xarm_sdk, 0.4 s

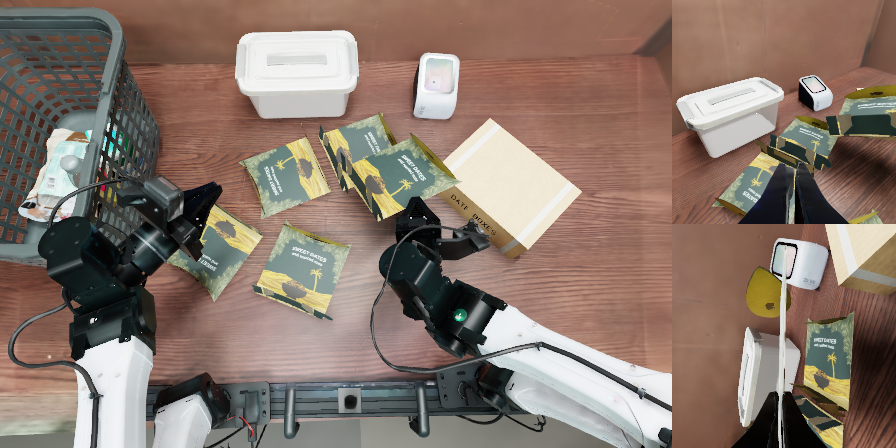R 297 -127 177, 94 -14 -32, -34 -16 -93, 1. L 306 189 265, 74 -66 -14, -67 -74 1, 0. Camera 60 29 792, 33 -3 -94, -8 -100 0
right.set_servo_cartesian([296.9, -126.6, 177.2, -108.9, -11.6, -94.7])
right.set_gripper_position(13)
left.set_servo_cartesian([306.1, 188.7, 265.3, 174.1, -81.7, -36.0])
left.set_gripper_position(0)

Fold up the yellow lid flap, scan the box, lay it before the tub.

right.set_servo_cartesian([255.3, -152.1, 130.5, -115.8, -13.0, -87.6])
right.set_gripper_position(0)
